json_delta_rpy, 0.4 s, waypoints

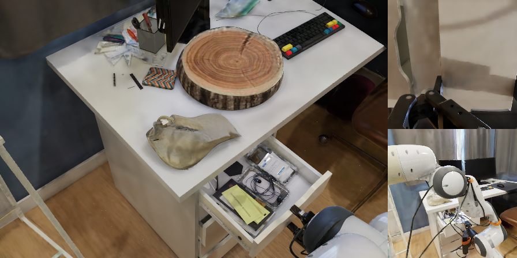R 561 101 -115, 21 98 2, 0 -2 100, 84. Camera -54 -10 950, 52 38 -77, 59 -81 0

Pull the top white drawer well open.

{"arm": {"position": {"x": -12.8, "y": -62.5, "z": 0.0}, "rotation": {"roll": -1.1, "pitch": -0.1, "yaw": -0.5}, "grip": 0.50}}
